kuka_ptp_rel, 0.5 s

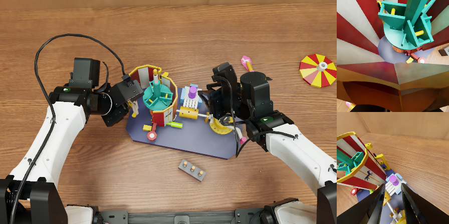R joints 16 83 39 6 -24 -1, 354 -75 138, 58 59 -56, 58 -78 -23, 33. L joints -6 87 59 -43 24 51, 316 152 123, 26 -43 -86, -87 -49 -1, 8. Camera 30 36 886, 33 -1 -94, -2 -100 0

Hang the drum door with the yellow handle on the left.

R: GRIP(33.7)
L: PTP_REL {A1 -0.75, A2 0.23, A3 -1.66, A4 2.17, A5 -0.24, A6 -0.74}
L: GRIP(0.0)
